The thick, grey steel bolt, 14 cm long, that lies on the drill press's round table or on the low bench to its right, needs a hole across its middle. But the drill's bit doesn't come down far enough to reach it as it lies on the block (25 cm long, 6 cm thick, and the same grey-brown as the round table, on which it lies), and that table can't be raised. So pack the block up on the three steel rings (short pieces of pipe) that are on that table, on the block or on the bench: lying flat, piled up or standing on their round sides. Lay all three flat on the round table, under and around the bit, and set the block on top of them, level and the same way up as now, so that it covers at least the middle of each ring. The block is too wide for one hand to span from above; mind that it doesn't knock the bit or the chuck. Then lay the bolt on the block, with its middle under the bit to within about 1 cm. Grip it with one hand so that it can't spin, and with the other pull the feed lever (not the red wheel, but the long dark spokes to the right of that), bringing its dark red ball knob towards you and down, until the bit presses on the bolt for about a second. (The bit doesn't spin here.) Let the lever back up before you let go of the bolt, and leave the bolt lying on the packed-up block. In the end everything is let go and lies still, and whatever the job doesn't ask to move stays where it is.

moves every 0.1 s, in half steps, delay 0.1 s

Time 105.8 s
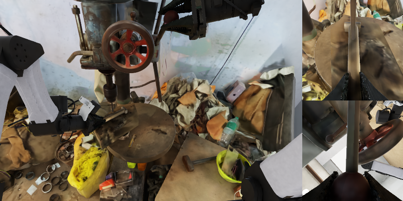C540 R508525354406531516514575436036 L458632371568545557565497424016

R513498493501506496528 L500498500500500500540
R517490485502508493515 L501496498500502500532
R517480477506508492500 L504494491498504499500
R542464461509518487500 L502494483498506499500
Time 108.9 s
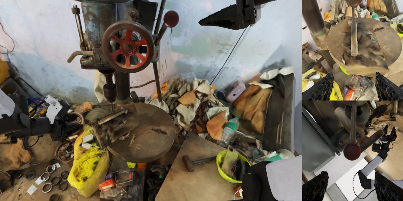C540 R528517347421544542506575434063 L440619355568544558566499424057

L500504498
hold
hold
hold
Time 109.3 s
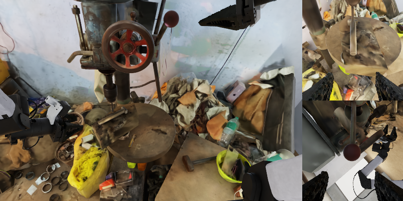C540 R528517347421544542506575434063 L440619355568545558566498424057

hold
hold
hold
hold
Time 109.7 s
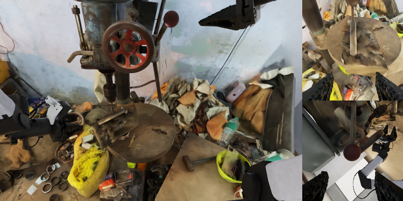C540 R528517347421544542506575434063 L440619355568545558566498424057

hold
hold
hold
hold
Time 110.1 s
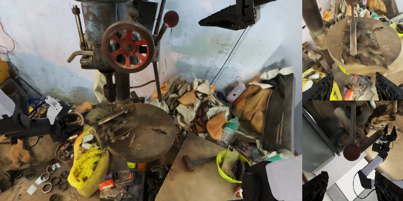C540 R528517347421544542506575434063 L440619355568545558566498424057

hold
hold
hold
hold
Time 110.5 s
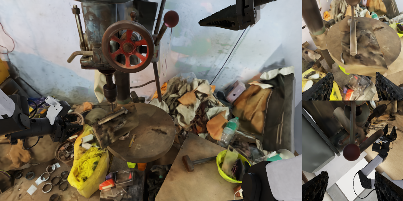C540 R528517347421544542506575434063 L440619355568545558566498424057

done
